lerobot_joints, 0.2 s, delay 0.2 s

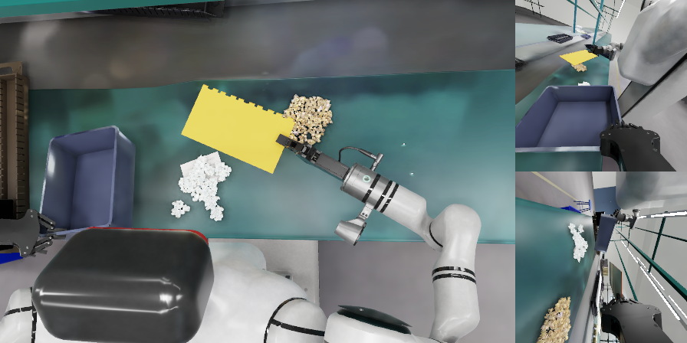R joints -18 96 -105 -79 -44 -68 -31, 260 -129 156, 50 86 -10, 5 8 99, 2. L joints 19 -63 85 79 61 106 -82, 80 309 169, -9 -77 -63, -94 -14 30, 5. Camera 155 -185 843, 7 15 -99, 0 -99 -15
{"right_j1.pos": -18.0, "right_j2.pos": 96.4, "right_j3.pos": -105.2, "right_j4.pos": -79.0, "right_j5.pos": -43.9, "right_j6.pos": -68.3, "right_j7.pos": -31.4, "right_grip.pos": 3, "left_j1.pos": 19.4, "left_j2.pos": -62.7, "left_j3.pos": 85.2, "left_j4.pos": 78.7, "left_j5.pos": 61.3, "left_j6.pos": 106.4, "left_j7.pos": -82.4, "left_grip.pos": 8}

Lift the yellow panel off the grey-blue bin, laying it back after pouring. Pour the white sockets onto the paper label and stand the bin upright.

{"right_j1.pos": -12.1, "right_j2.pos": 101.2, "right_j3.pos": -109.1, "right_j4.pos": -80.4, "right_j5.pos": -50.3, "right_j6.pos": -65.8, "right_j7.pos": -28.1, "right_grip.pos": 0, "left_j1.pos": 22.0, "left_j2.pos": -67.2, "left_j3.pos": 84.1, "left_j4.pos": 75.5, "left_j5.pos": 67.5, "left_j6.pos": 102.7, "left_j7.pos": -66.2, "left_grip.pos": 0}
